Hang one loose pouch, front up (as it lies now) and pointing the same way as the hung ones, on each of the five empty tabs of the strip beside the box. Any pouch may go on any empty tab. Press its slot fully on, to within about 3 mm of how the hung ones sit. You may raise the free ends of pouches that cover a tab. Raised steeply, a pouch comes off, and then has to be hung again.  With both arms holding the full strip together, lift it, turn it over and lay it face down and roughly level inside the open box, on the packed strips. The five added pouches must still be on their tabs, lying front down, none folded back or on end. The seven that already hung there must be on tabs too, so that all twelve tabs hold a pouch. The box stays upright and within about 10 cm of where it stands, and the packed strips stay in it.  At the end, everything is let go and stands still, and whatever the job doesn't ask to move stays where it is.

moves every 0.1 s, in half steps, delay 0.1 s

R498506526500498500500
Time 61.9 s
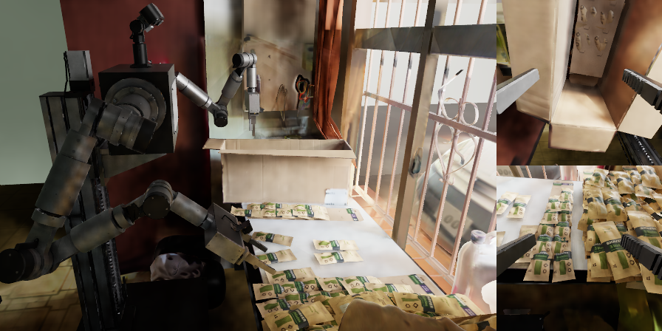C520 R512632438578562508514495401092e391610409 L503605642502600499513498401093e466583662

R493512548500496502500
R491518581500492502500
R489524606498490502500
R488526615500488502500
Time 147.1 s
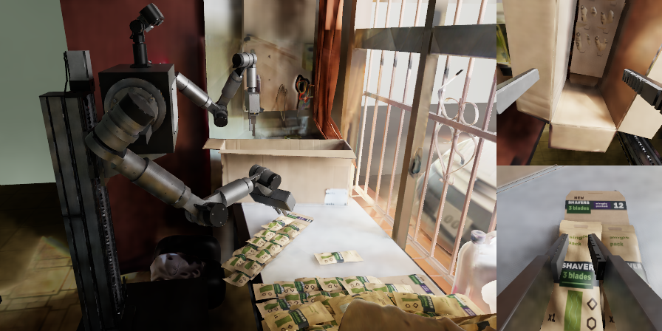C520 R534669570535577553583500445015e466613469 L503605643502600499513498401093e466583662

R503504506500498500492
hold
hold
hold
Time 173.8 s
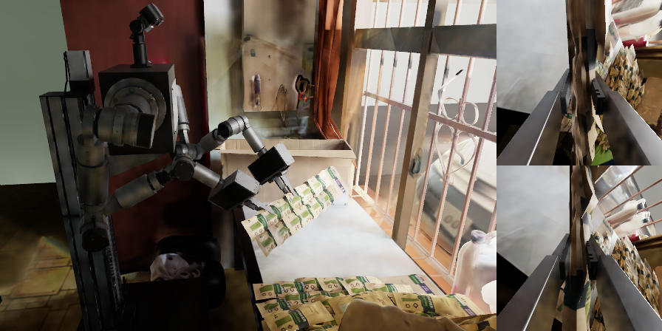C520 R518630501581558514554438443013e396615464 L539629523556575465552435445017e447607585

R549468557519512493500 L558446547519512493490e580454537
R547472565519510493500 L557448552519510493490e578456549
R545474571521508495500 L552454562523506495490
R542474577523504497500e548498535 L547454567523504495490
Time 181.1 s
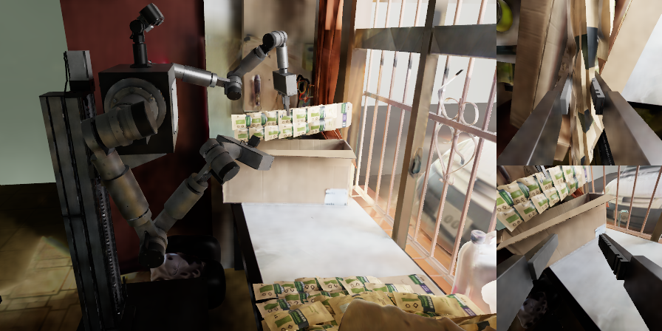C520 R512593528547532582581523445044e437625456 L540583626512599506526503404017e482548649

L480518515497510506490
L457534532492518511490
L459532531492514511490
L469524520497510508490e493540507
L483512508e499530494
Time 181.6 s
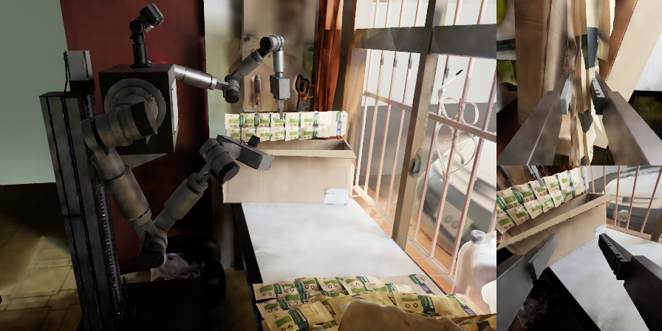C520 R512593528547532582581523445044e437625456 L533588632507600502516501401017e480552655

L494506501
hold
hold
hold
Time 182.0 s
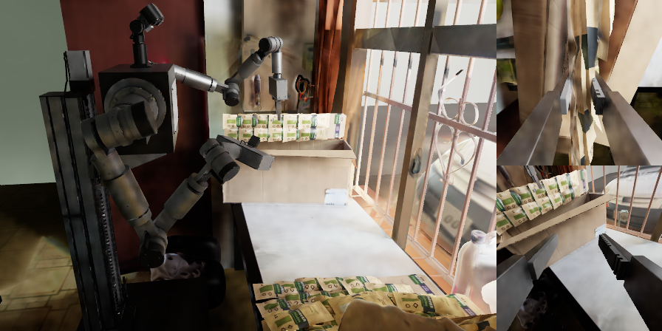C520 R512593528547532582581523445044e437625456 L531589632506600501515501401017e480556654

L500508498500500498490
L500514498499500494490
L500528500
L498540500e495544495
L500548500e493548491
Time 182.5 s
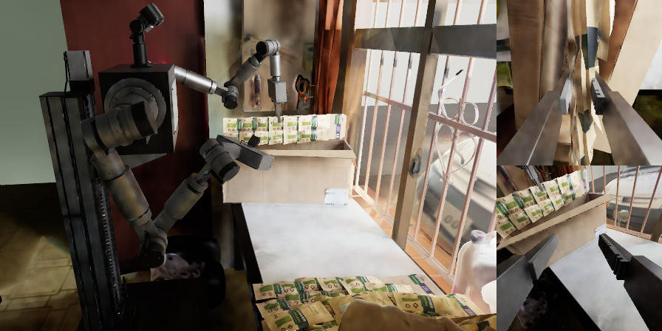C520 R512593528547532582581523445044e437625456 L531593632509600501515499401017e478560655

L500556500
L498568500
L500578500
L498582500
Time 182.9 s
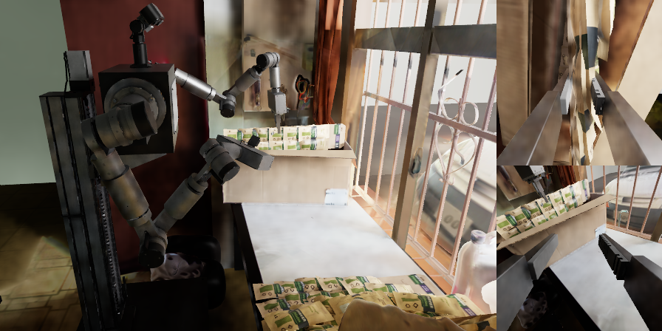C520 R512593528547532582581523445044e437625456 L532606631509600501515499401017e476570655

L498582502
L499578504502502500490
L499576508504504501490
L497556520512516502490
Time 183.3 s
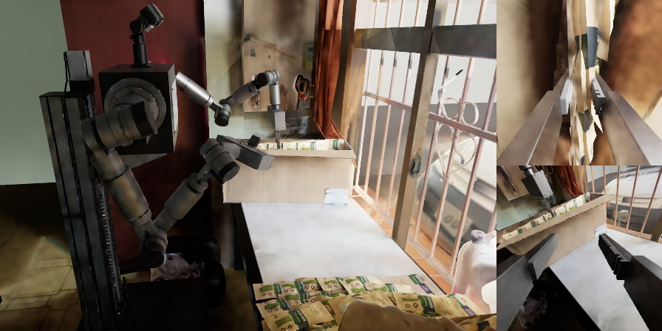C520 R512593528547532582581523445044e437625456 L532623632509600501514500401017e471580657

L498536530518524501490
L499524524518518501490
L498518516518512501490
L499514508516508500490
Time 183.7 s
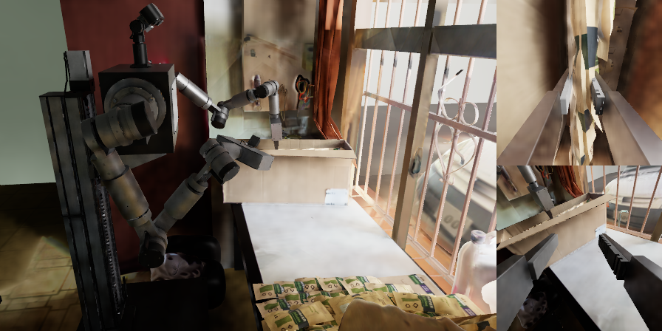C520 R512593528547532582581523445044e437625456 L531631637509599513501513401017e469582658

L501512506512504500490
L501510504510504499490
L501510504508504499490
L502504500506502501514
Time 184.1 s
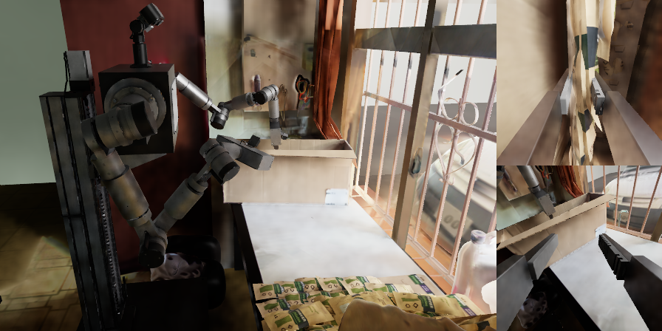C520 R512593528547532582581523445044e437625456 L531633638510597521497522402017e470583657

L501500496
L501498494502502502506
L501498496
L500500486498500502508
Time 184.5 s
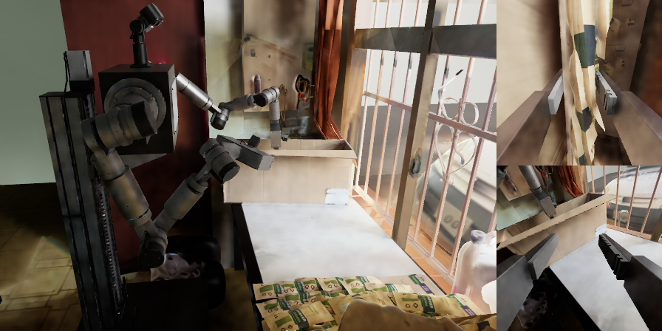C520 R512593528547532582581523445044e437625456 L532634638509597524496524403029e471583655

L499502478496500501508
L500506472490500501509
L498508469484500500506
L498512469478500501506
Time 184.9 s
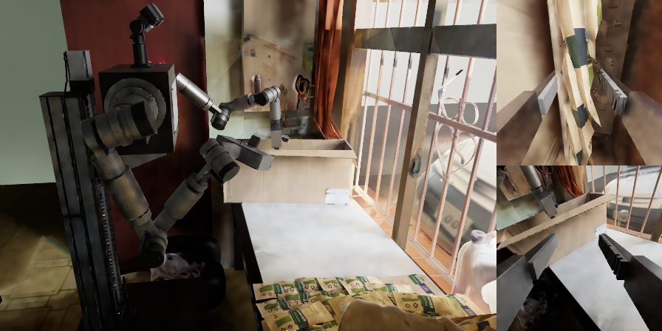C520 R512593528547532582581523445044e437625456 L532634633509598519495519402041e471583654

L498516471473500502500
L497518475476500501500
L497518479478500501500
L498510488488502502500
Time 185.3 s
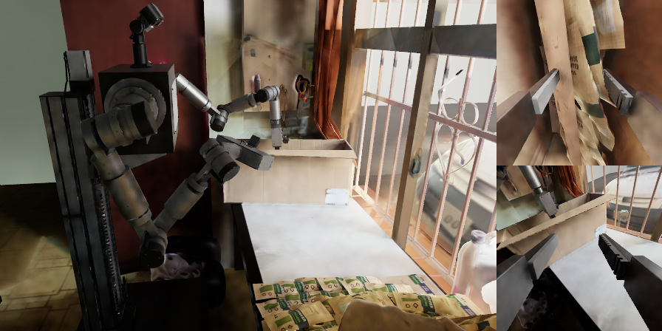C520 R512593528547532582581523445044e437625456 L532637628509600501496501400046e469586656

L499504496
hold
hold
hold
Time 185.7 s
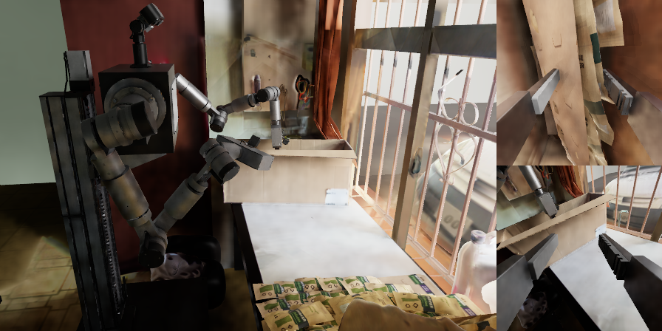C520 R512593528547532582581523445044e437625456 L532637626508600497495497400046e468586656

hold
L501486504
L505470509502500500500
L510450516504498499508
L515436520504498499509
L518430517504500499517
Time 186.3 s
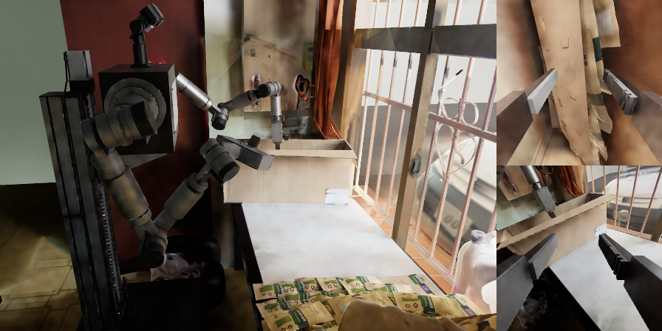C520 R512593528547532582581523445044e437625456 L532631628507600499495499400052e470582656

L518428513502500498514
L519428511500500500521
L519430511500500500516
L515444506500500498515
